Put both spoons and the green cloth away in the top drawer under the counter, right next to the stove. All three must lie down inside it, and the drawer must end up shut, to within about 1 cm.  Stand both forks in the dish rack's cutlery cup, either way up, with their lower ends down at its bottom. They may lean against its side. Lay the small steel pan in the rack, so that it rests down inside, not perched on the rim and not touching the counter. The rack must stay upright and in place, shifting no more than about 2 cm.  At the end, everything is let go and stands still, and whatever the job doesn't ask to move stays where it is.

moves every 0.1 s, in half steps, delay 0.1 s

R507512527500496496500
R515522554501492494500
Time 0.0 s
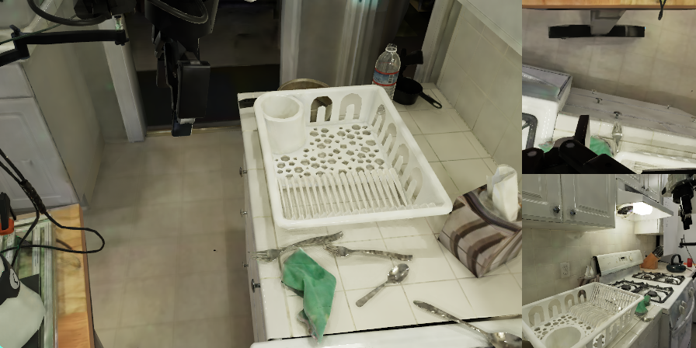C543 R474573355478598502467490594085e372510332

R526542599503486488494
R535556632503482486494
R540568655504480484491
R542574663504480482500
R543576665506480483492
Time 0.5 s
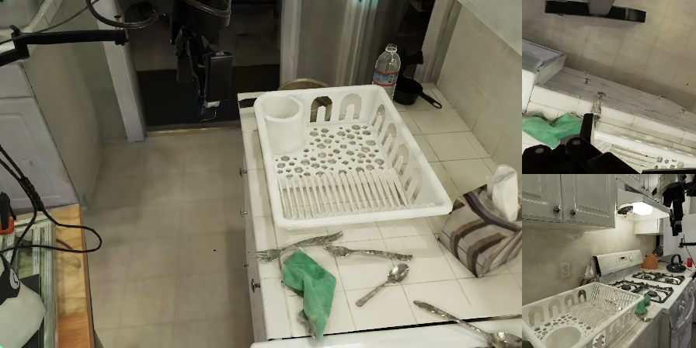C543 R479581374486599501456492589076e376509334

R544576663506480483500
R544574661506480483494
R544574661506482484500
R544574663506482484494
R545574665506482484500
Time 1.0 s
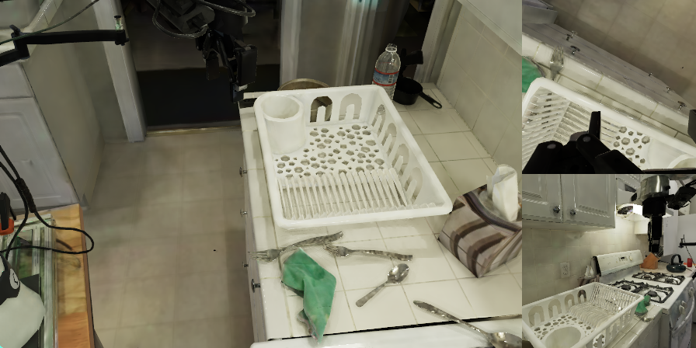C543 R486595404497600503442496581068e387508341

R549572666506480484494
R553572666506480483500
R557574667504480482494
R557576667504480482500
R557578669504480482494
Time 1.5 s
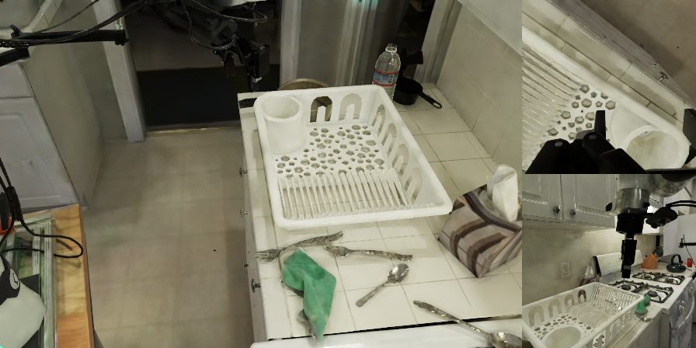C543 R493610434507599507430500572059e402510353

R557580671504480482500
R557580673504480482495
R557582673504480482500
R557582675504482482495
R559584675504482482500
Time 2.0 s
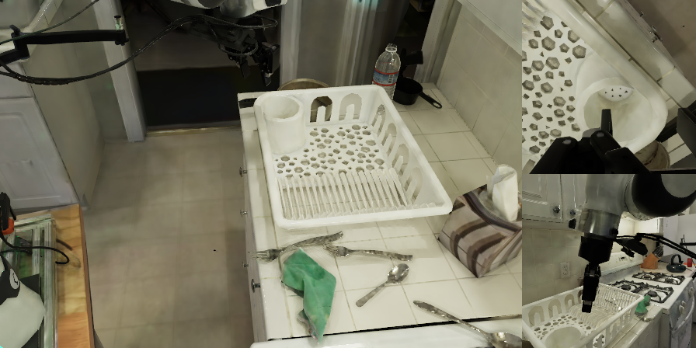C543 R499625463516598511421506561052e419520368

R558586677506482483500
R560588677506482481500
R561584669506482481500
R560582663504484480500
R554566638504486482495
